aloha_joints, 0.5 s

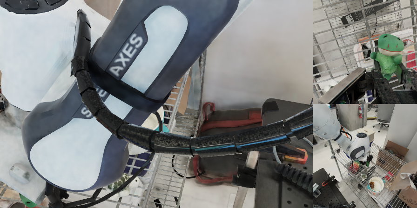R joints 19 42 -12 -109 11 161 101, 666 65 71, 19 -4 -98, 96 -19 20, 29. Camera 387 379 594, 21 -69 -69, -96 -30 0
[0.332, 0.735, -0.216, -1.908, 0.196, 2.807, 1.766, 0.32]

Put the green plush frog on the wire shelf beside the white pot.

[0.327, 0.874, -0.195, -1.804, 0.209, 2.852, 1.785, 0.00]
